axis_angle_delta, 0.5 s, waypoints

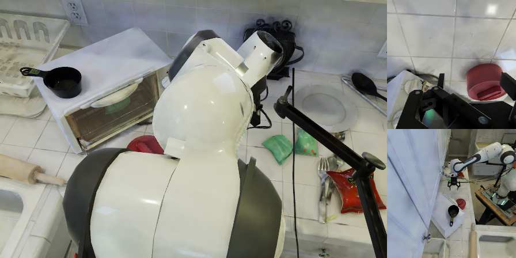R 523 -289 114, 22 38 -90, -88 48 -1, 87. Camera 18 -66 840, 55 -23 -80, -38 -92 0

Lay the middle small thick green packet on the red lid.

position: -7.4 -20.1 -2.9; rotation: -0.52 0.15 0.84 34.0; gripper: 8.8
